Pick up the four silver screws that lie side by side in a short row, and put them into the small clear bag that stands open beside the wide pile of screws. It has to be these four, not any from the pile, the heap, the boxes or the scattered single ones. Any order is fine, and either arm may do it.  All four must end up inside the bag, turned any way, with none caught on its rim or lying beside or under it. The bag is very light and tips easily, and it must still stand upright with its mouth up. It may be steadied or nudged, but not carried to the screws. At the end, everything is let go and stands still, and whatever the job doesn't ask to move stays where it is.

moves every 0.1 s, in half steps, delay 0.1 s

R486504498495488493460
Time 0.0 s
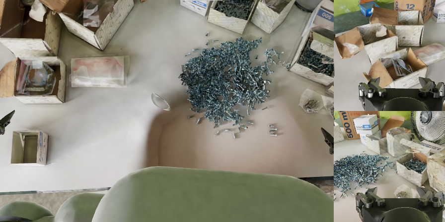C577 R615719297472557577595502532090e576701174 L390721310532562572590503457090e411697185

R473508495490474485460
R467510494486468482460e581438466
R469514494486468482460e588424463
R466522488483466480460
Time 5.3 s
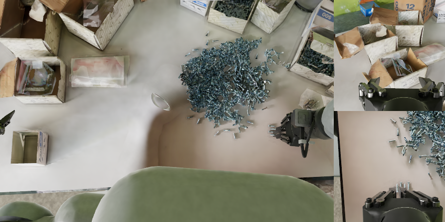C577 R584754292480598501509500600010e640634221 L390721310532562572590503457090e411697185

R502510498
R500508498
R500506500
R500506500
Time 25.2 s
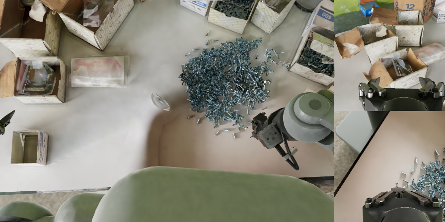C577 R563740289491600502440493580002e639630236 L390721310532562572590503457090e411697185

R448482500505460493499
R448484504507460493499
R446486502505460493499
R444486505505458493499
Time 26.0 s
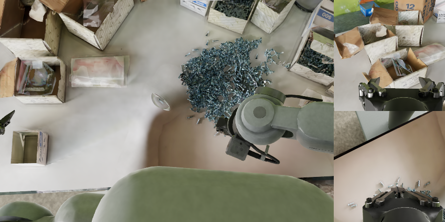C577 R543734290498600507407495537002e628622267 L390721310532562572590503457090e411697185

R445492511507460493499e433466583
R445492515505458493499
R446492519505460493499
R445492525507460493499
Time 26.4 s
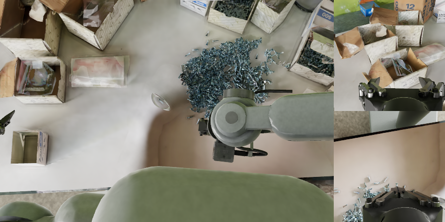C577 R533733292500599510400499509002e616616281 L390721310532562572590503457090e411697185

R444494523507460493499
R444494523507462493499
R447496525507462493499
R447498527507460493499
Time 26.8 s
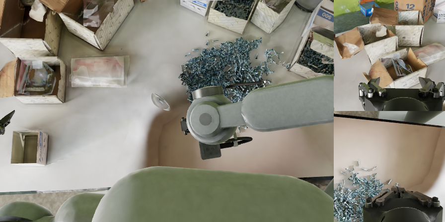C577 R522731296501599515402504482002e604613292 L390721310532562572590503457090e411697185

R447498527505462493499e432478536
R445500529505462493499e433482532
R448500534507462493499
R448504533507462495499
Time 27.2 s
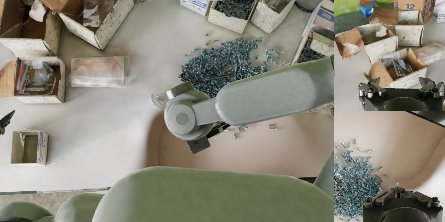C577 R513731302501598519411510456002e592610299 L390721310532562572590503457090e411697185

R448506533505462495499
R468504518503478496499
R474506519503482496499
R472508521503478496499
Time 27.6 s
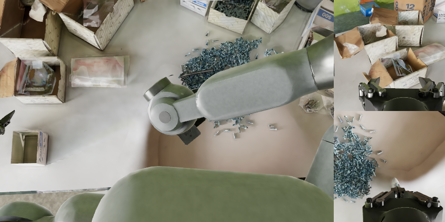C577 R504732307500597523424515437002e583610303 L390721310532562572590503457090e411697185

R471510524504478498499e481518512
R483508512502486498499e493518507
R487510508500490498499
R487510510502488498499
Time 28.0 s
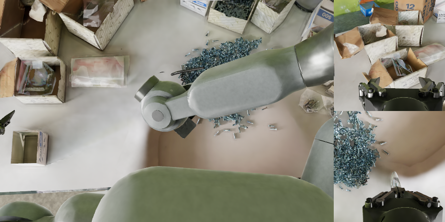C577 R501734310499597525432517429002e580612304 L390721310532562572590503457090e411697185

R489512509502490500499
R493512505500492500499
R495510507500492498499
R495508507500492498499
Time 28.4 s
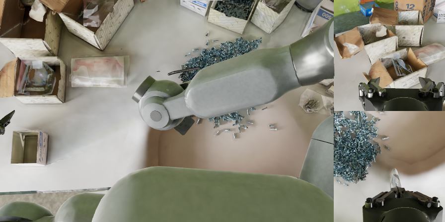C577 R499735312498597526437519424002e579613305 L390721310532562572590503457090e411697185

R495508507500494498499
R495510507500494498499
R495508505
R498504500
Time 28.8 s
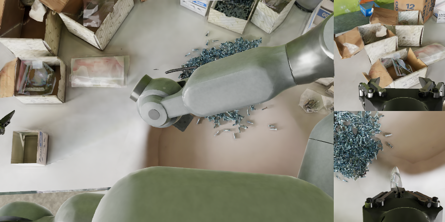C577 R498737314498597526441520422002e578614305 L390721310532562572590503457090e411697185

Re492490501
Re494490499
hold
hold
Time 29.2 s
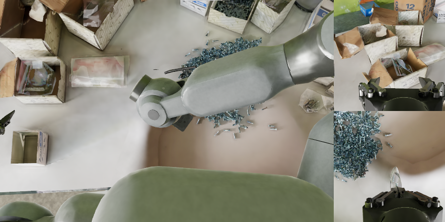C577 R498737314498597525441519421002e577613305 L390721310532562572590503457090e411697185

hold
R498514504
R499526508
R501530506
R500526504500502500499
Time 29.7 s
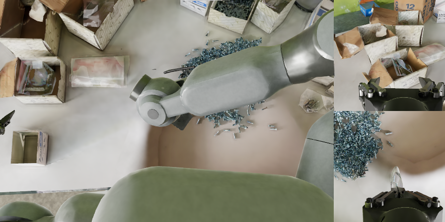C577 R498740315498597526441520421002e576615306 L390721310532562572590503457090e411697185

R498520502
R500516502
R500514504
R500514502
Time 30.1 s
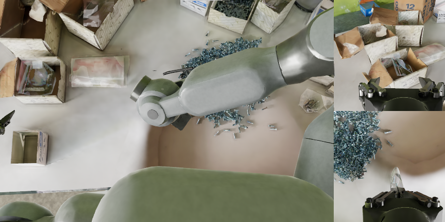C577 R498743316498597526441520422002e575618307 L390721310532562572590503457090e411697185

R500512502500502500499
R500512502
R500510502
R500506500
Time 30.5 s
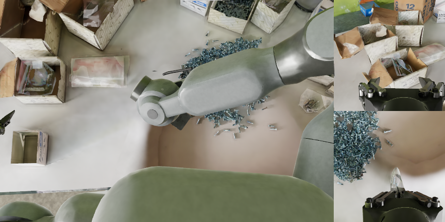C577 R498746316498597526440520422002e575619307 L390721310532562572590503457090e411697185

hold
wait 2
R500502500500500500514
R500500500500500500507
hold
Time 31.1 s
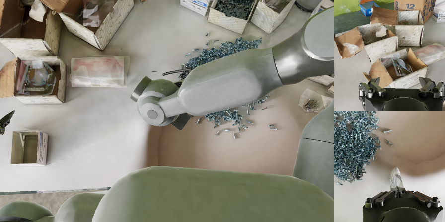C577 R498746316498597526440520422006e575620307 L390721310532562572590503457090e411697185

hold
hold
hold
hold
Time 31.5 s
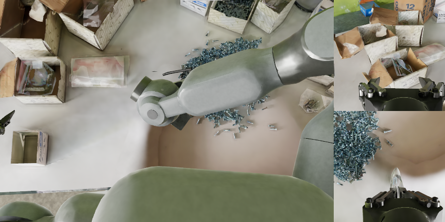C577 R498746316498597526440520422007e575619307 L390721310532562572590503457090e411697185

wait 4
R499476494
R501452488
R511448489498516504500
R521458491497532506500
R535472492495538507500
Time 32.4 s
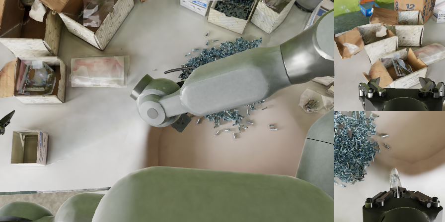C577 R499739313499597524434518427007e578615306 L390721310532562572590503457090e411697185

R541478491495538507500
R547486490495540505500
R547488490495540507500
R549492490495540507500e561514474
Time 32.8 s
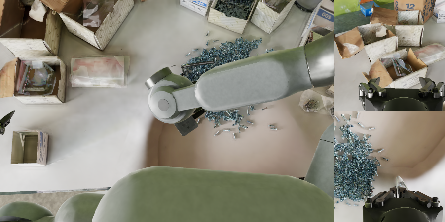C577 R507735311501598520415512448007e586613302 L390721310532562572590503457090e411697185

R553494492495540507500e563516472
R551498488495540507500
R553498488495540507500
R555500487493538507500
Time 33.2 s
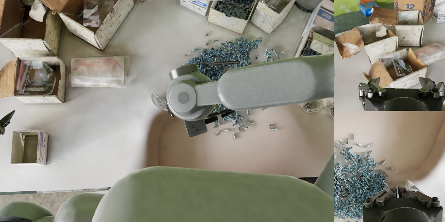C577 R516734309501599517404506474007e597615297 L390721310532562572590503457090e411697185

R555500489493540505500
R555502491495540505500
R555502489495540507500
R557504487493540507500
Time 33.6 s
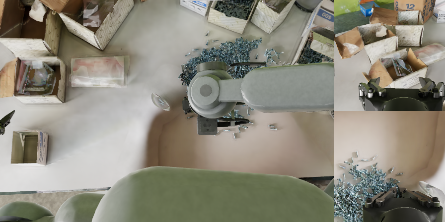C577 R526734307501599512400501501007e608617289 L390721310532562572590503457090e411697185

R557504489493540507500
R557504489495540507500
R557504489495542507500
R557506487493542507500
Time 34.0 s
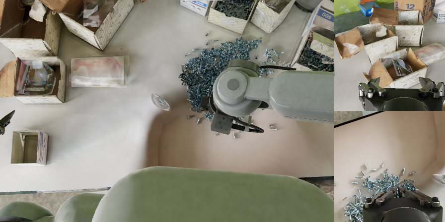C577 R537735305499600508404497529007e619620279 L390721310532562572590503457090e411697185

R557506489493540507500
R557508489495540507500
R557508491495542507500
R557508487493542507500
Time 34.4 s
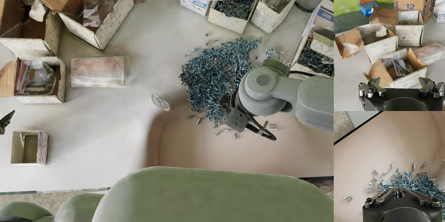C577 R548736303496600504417495555007e629623266 L390721310532562572590503457090e411697185

R559508489495540507500
R559510491495542507500
R559512491495542507500
R561514491495542507500
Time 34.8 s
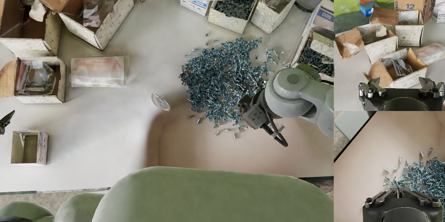C577 R560738301492600502438494578007e636627250 L390721310532562572590503457090e411697185

R561514489493542507500
R561516489493542507500
R561518491495542507500
R561522489495542507500
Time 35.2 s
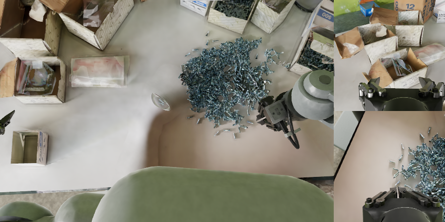C577 R570741299488599501460495591007e639630238 L390721310532562572590503457090e411697185

R561524487493542507500
R539516491497526504500
R534516494497522504500
R531518492497524504500
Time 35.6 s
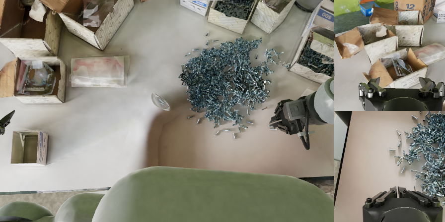C577 R579744298484599501482496598007e640633227 L390721310532562572590503457090e411697185

R537520491496526502500
R521514491496514502500
R513514494496512502500
R511518495498514502500
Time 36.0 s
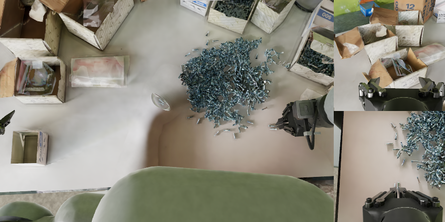C577 R584747297482598501496498600007e640634223 L390721310532562572590503457090e411697185

R511518495498512502500
R509516493496510502500
R507512495496508500500
R507512495498508500500
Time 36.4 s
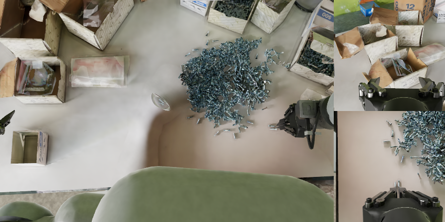C577 R585750297481598501503499600007e640634222 L390721310532562572590503457090e411697185

R506512497498508502500
R507512495498508502500
R507510495498506500500
R503506496
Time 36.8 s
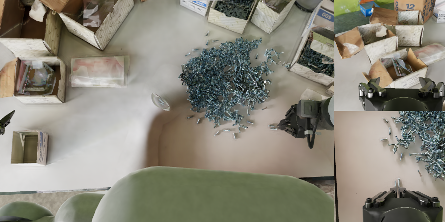C577 R586751297480598502508500600007e640634222 L390721310532562572590503457090e411697185

R502504498
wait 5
R494508499500500500505
R490514497500500500505
R489516495
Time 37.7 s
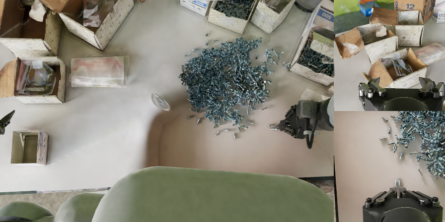C577 R586753297480598502510500600010e640634223 L390721310532562572590503457090e411697185

R489514495
R492510497
R496510497
R498510498
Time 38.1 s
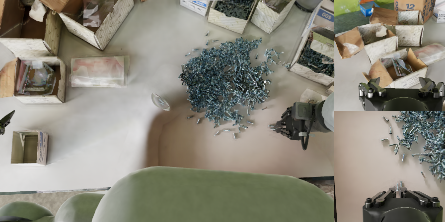C577 R584756296480598502509500600010e640633226 L390721310532562572590503457090e411697185

R500512498
R500512500
R500508500
hold
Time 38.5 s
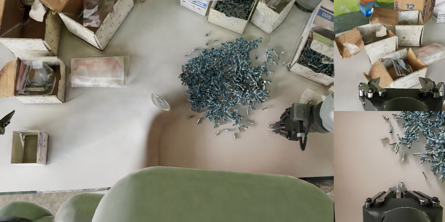C577 R584757296480598502510500600010e640633227 L390721310532562572590503457090e411697185

hold
hold
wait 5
R500502498500500500490
R500502498500500500490
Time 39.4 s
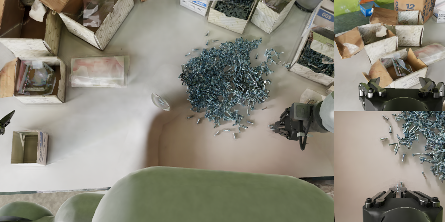C577 R584757296480598502510500600008e640633227 L390721310532562572590503457090e411697185

R500502498500500500495
hold
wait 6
R500488500
R500476500
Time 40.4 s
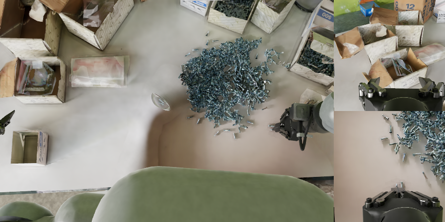C577 R584758296480598501510501600002e640633227 L390721310532562572590503457090e411697185

R492462499504484498500
R486454498507468495500
R471454495507462495499
R465458494507462495499
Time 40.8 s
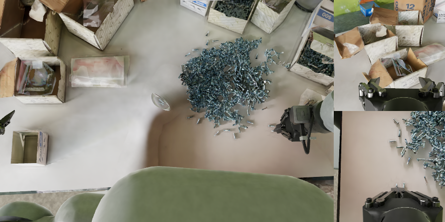C577 R583751294483598500495499600002e640633224 L390721310532562572590503457090e411697185

R459464491507460495499
R455468491507460493500
R453470492507460493499
R449470492507460495499
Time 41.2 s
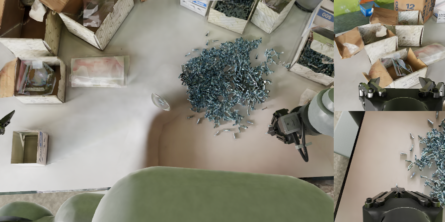C577 R576745292487599500467496594002e640633226 L390721310532562572590503457090e411697185

R449474492505460495499
R449476492505458493499
R447476496507458493499
R445478497507458493499
